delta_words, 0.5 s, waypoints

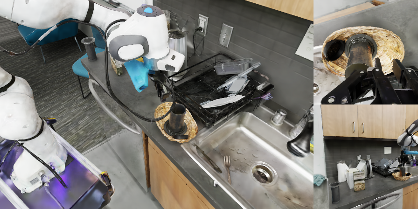R 17 547 599, 10 99 10, -36 -6 93, 26. Camera 851, 0 70 71, 100 0 0

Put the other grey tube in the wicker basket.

R left 167 up 1 away 163 tipnear 2 cw 1 tipleft 2 open 7
